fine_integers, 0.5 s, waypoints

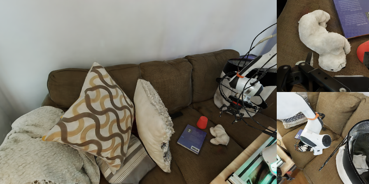R 319 -228 160, -10 60 -80, 99 14 -2, 87. Camera 85 724 881, 68 -45 -58, -52 -85 6
31905,-22848,15956,-17011,-19459,-5570,8739

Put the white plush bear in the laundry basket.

32164,-23420,12905,-16963,-19429,-5962,8769
